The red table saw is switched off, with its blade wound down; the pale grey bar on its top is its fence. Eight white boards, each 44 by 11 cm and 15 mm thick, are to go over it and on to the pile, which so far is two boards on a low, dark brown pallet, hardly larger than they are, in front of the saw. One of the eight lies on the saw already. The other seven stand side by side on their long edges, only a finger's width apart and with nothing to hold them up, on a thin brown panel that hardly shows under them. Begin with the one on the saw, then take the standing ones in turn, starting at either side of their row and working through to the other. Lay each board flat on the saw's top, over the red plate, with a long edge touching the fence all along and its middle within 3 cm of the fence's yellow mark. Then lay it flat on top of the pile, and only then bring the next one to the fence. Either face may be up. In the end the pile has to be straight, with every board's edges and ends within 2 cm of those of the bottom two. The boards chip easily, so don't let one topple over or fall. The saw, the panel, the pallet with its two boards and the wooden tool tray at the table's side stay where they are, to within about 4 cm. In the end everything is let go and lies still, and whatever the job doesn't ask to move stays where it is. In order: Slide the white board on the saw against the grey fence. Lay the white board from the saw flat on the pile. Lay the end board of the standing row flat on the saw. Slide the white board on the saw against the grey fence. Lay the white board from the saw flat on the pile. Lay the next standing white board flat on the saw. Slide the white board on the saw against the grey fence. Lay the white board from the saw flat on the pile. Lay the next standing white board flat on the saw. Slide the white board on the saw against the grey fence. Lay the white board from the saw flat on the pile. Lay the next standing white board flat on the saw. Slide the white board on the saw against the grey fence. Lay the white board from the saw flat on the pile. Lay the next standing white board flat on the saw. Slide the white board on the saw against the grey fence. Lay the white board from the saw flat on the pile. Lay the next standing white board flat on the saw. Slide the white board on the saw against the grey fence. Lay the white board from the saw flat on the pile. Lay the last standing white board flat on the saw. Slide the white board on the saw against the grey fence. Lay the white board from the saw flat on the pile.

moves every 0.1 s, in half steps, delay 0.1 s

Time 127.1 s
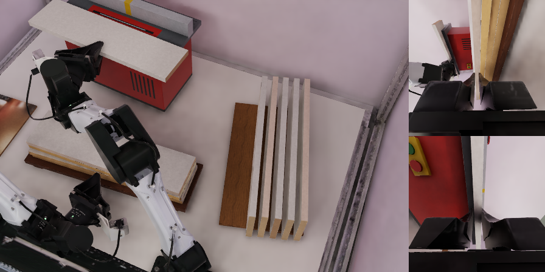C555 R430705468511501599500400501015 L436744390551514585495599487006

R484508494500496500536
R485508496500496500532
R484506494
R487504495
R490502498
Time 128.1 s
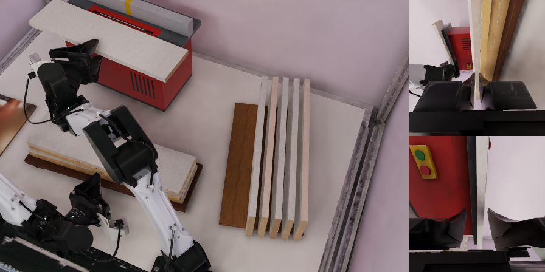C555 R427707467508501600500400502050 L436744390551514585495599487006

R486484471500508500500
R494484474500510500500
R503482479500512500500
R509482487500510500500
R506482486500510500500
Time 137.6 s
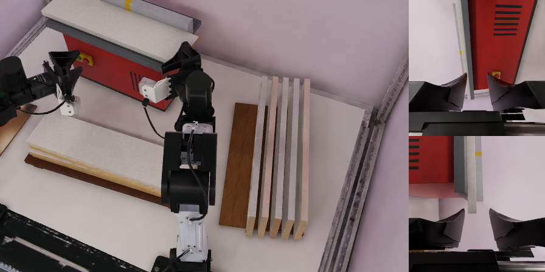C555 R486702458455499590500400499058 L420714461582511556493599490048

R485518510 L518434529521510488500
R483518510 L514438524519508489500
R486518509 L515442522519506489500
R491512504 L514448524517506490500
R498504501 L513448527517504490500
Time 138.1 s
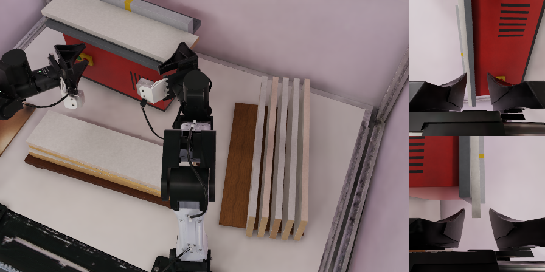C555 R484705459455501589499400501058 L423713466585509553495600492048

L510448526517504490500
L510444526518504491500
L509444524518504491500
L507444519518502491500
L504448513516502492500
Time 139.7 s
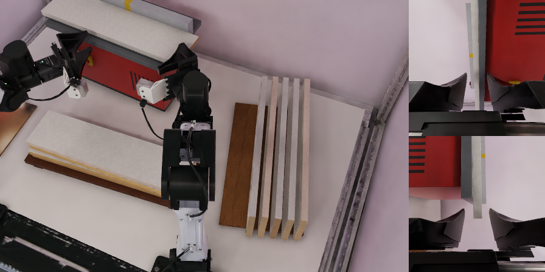C555 R484705459455501589499400501058 L425706471586501551500600500048

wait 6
R498500501500500500460
R500500500500500500460
R500500500500500500460
R500500500500500500480
R500498500501500502485
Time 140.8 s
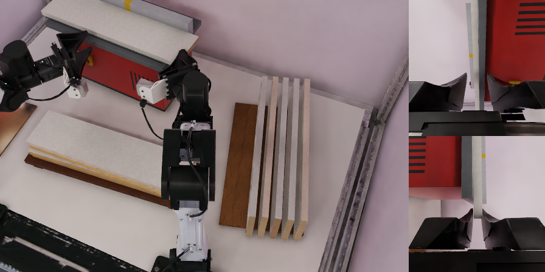C555 R484705459455501589499400501015 L425706471586501551500600500048

R500498500501500502486
R500498500500500500486
R496494495500502500490
R490490489501504502490
R479480475501510502490
R469474459501516502490
R458470440501522502490
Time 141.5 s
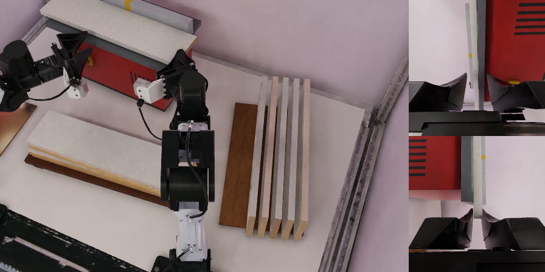C555 R481704457458502591499400502015 L425707471586501551499600499048

R454470431501526502490
R453478434504528503490
R458486440505526502490
R470490452506526504490
R492490469506522504490
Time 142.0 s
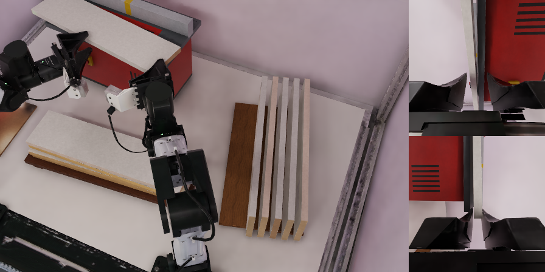C555 R469702446469504595498400503015 L425707471586501551499600499048

R499492474506520504490
R500496478506518504490
R499498476506516504490
R502498477506516504490
R504498480504514505490
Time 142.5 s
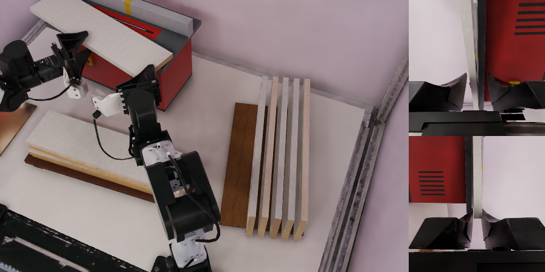C555 R464702443474503597498400503015 L425707470586501551499600499048

R507498483504514505490
R507498483504512505490
R507502483504512505490
R507502483504512505490
R511502486504512503490
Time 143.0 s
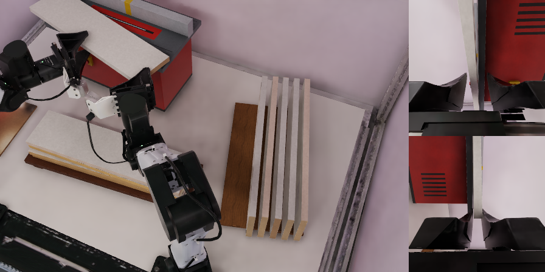C555 R462703441478503597498400502015 L425707470586501551499600499048

R514500489504510503490
R516500492504508503530
R519500493504508503530
R517500494504508503527
R515498495504506503500
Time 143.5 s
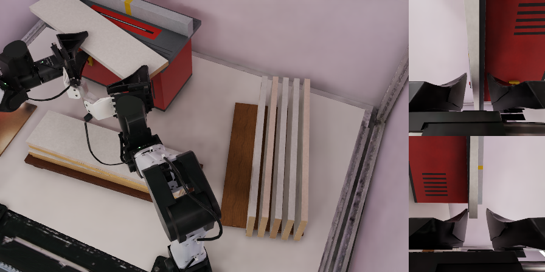C555 R462703440480502598498400502044 L425707470586501551499600499048

R513500494
R509502496
R505502497
hold
hold
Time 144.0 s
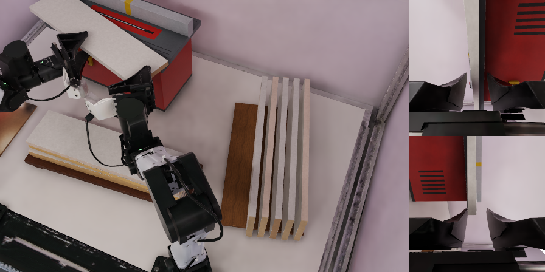C555 R463702439481501598499400500044 L425707470586501551499600499048

R501504502
R500504500
R498504501
R498504501
hold
hold
R498504501
R498502501
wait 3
R507502492 L500500500500500500460
R515502486 L498500501500500500460
R542502471498502501500 L500500500500500500463
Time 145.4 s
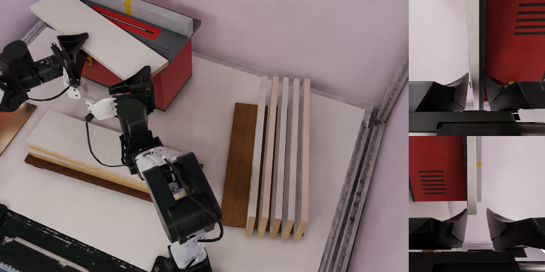C555 R464703438481501598499400501044 L425706470586501551500600500015

R564500458499502503500 L501504502498500501486
R559500465 L500504500498500501486
R561502466495504504481 L500504500498500501486
R559508471490502507481
R573518467486504509486
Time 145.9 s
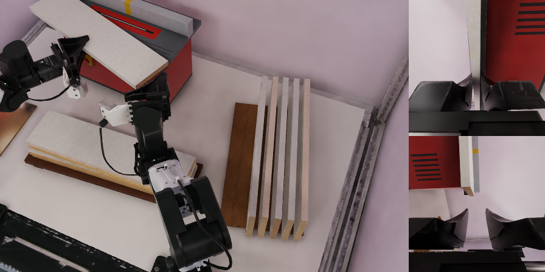C555 R476701432485499599502400499026 L425706470586501551500600500016

R557518475488504508500
R554520479486504511500
R556530482480506514500
R571532477477508518500
R586530472475514523500 L500492500502500499490
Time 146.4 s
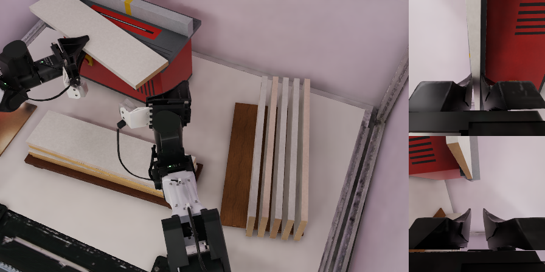C555 R488700427491501600509400502026 L425706470586501551500600500016

R583532474474514528500 L500482500504500498490
R562538481473512526500 L500478500505500497490
R557534486472512529500 L496448497514500493490
R554522487473514531500 L496418495522500490490
R548506488480514527500 L496410495523500489490
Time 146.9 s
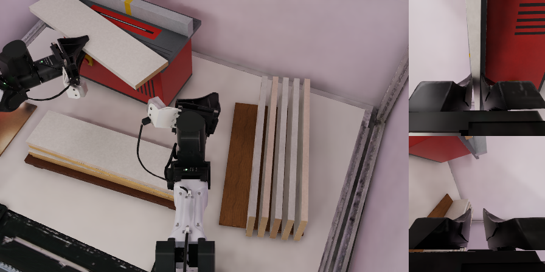C555 R506705421503515599527405514026 L424706470586501551499600499016

R541502489482514527500 L494382492532498484490
R533508491482512527500 L493354490541498480490
R522508496485508520500 L494354492543498479490
R527506496485510520500 L491326491550498474490
R513506500489506514500 L492328493551498473490
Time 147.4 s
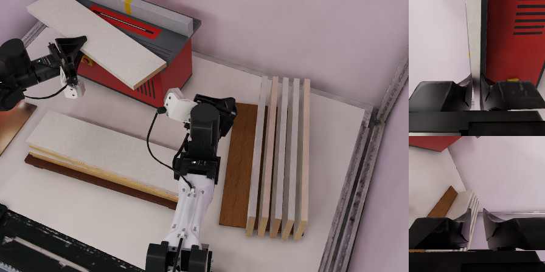C555 R514705419510523597541410517026 L423705469586504552497600497016

R510502502492504511500 L493330495551500473490
R502500504494500505500 L495330494551500473490
R500498504 L496330495551500473490
R501494506 L497330493551500473490
R502490508 L495332494553500472490
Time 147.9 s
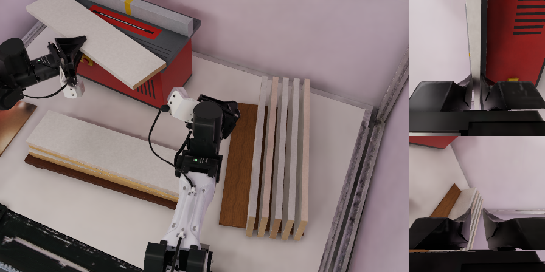C555 R515707418511528595545413520026 L423705469586504552497600497016

R503490505 L495338494551500471490
R504496503499502503500 L493354490547500473490
R514502498494506510500 L491360482545500474490
R524506495490512516500 L486370476542500476490
R534508492486518522500 L484372472540498476490
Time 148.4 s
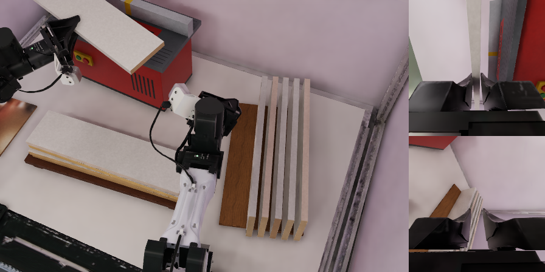C555 R517705419512530595548415521026 L423685468585487551505599516016

R524510491489514519500 L485392478533498480490
R522518490485514520500 L482394467529496477490
R523522489483516524500 L477398453525494477490
R526520490481518525500 L477406447520492477490
R528520489481520529500 L476420432507488477490
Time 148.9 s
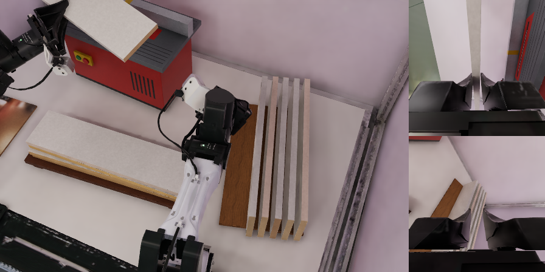C555 R523706418518539590561423521026 L420669462583474550513595529016

R527524487479522530500 L475444425492484479490
R522524485480520527500 L479478442483482484490
R522528485479522530500 L485516445468480489490
R521528483476524534500 L493550452452478492490
R518524487480520527500 L503574479453480498490
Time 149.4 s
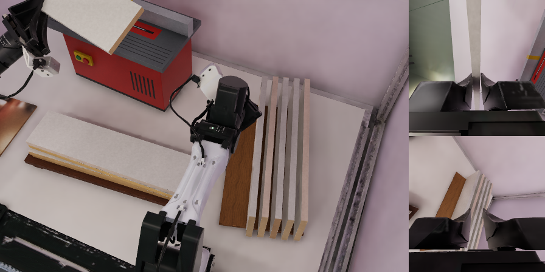C555 R528708417522551583575437519026 L416653444576464554523593529016

R515526486479520530500 L511594477446480504490
R513530485477522531500 L516602477445478506490
R511526486482518527500 L515596484450480506490
R509526487482520527500 L521594470452482507490
R507530483480520527500 L518586467455480508490
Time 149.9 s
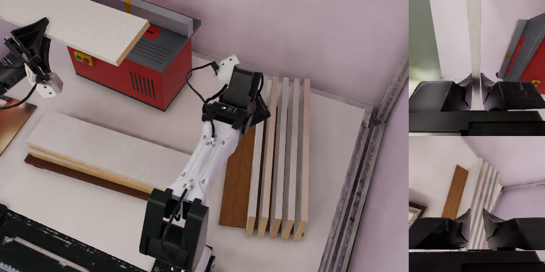C555 R532710416523563574587452514026 L419664434574483565518598506016

R506524486480518527500 L514576469460478504490
R508526489480520527500 L518572458462478505490
R505528487480520527500 L517568456465476506490
R502530486481520529500 L520572455464474508490
R502530486479520530500 L527582449467474514490
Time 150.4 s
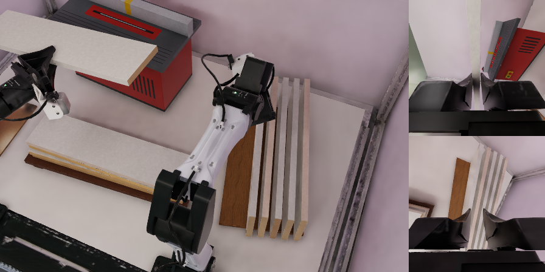C555 R535713416521573565594467507026 L421673423568500573513598488016

R501530484479520530500 L529592446471472518490
R499532485479520530500 L528600442475470521490
R495526485484514521500 L517584461482474518490
R493530486484512521500 L515582462487474515490
R493532486483514524500 L515580462492472515490
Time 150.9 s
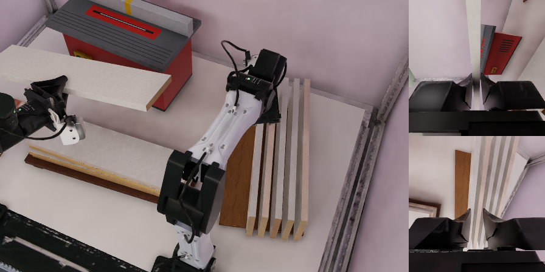C555 R537717415517582555598481498026 L427683412564516576505597475016

R497534488482516527500 L520582450496470515490
R497544488481516525500 L529596444499474516490
R494550487483514524500 L525608450503476516490
R489546487485512520500 L512602465507476514490
R490544489490508516500 L503600479511476510490
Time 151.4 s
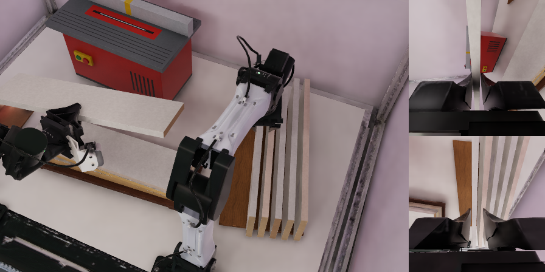C555 R538724415510588546599494489026 L435696401559523578501596471016

R491542491492506511500 L498600486514476506490
R491538491495502507500 L490602494516476506490
R491540491494500505500 L484612499517478507490
R494536492495500504500 L479614503518480509490
R495528494 L476608505518482509490
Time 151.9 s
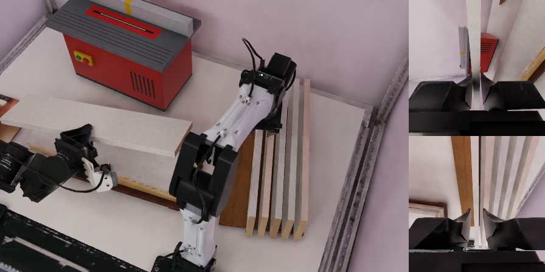C555 R537727415509589545599497486026 L438708397557522579502596471016

R496524495 L476602505517482507490
R495522494 L473600504518484509490
R494522492 L472602502519486511490
R496520491 L471604500519488513490
R497512495 L471602500521490516490
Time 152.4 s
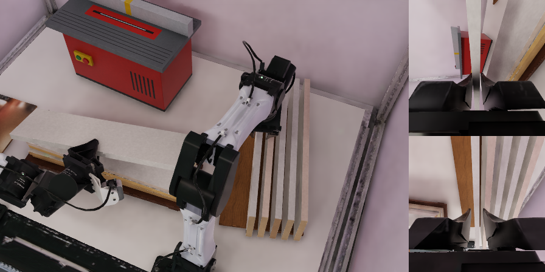C555 R537730414508590544599498486026 L439721396557521579504596472016

L471594500523492516490
L470584501523492516490
L465566506520492515490
L465560506519490513490
L462556509519490513490
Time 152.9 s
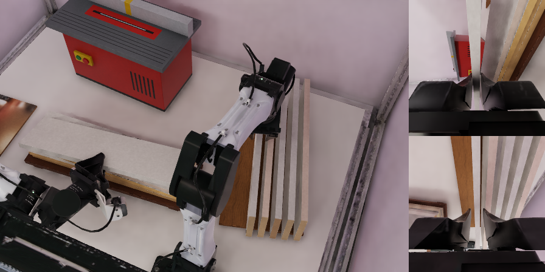C555 R537730414507590544599499486026 L441729394560518578502597476016

L462560509519490516490
L460566508520490519490
L460564508518490520490
L460562508519490517490
L458564509519492517490
